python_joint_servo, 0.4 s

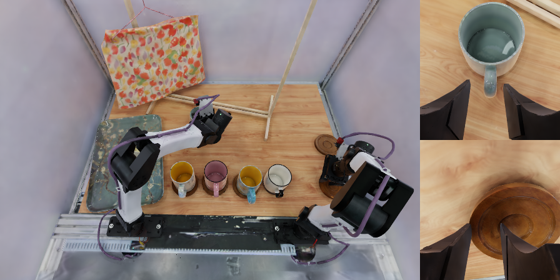R joints -39 82 40 -34 -7 -19, 188 -442 28, 27 -5 -96, -32 -95 -4, 36. L joints -45 112 77 -16 -51 -42, 404 65 111, 82 27 -50, 30 -95 -3, 42. Camera -117 12 856, 51 2 -86, 2 -100 -2
right.servo_j([-0.672, 1.431, 0.697, -0.586, -0.129, -0.333])
right.gripper.move(0.036)
left.servo_j([-0.789, 1.952, 1.335, -0.281, -0.889, -0.737])
left.gripper.move(0.042)

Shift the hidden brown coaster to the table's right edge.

right.servo_j([-0.664, 1.428, 0.713, -0.565, -0.095, -0.305])
right.gripper.move(0.000)
left.servo_j([-0.789, 1.952, 1.338, -0.281, -0.889, -0.738])
